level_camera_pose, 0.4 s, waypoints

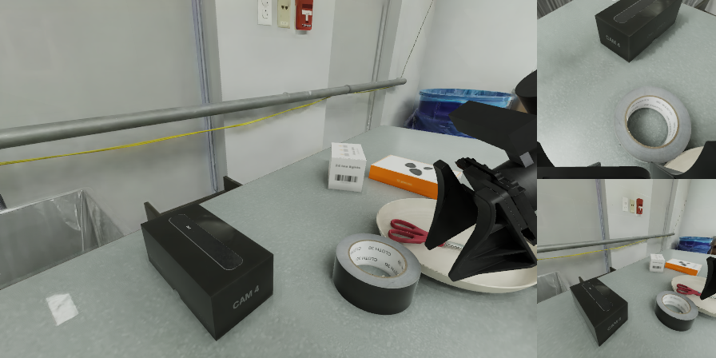R 226 229 262, -75 66 4, 5 0 100, 54. Camera 317, 0 42 91, 100 0 0
R556557316425566504505500600054

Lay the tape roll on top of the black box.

R553551315419559504505500600055
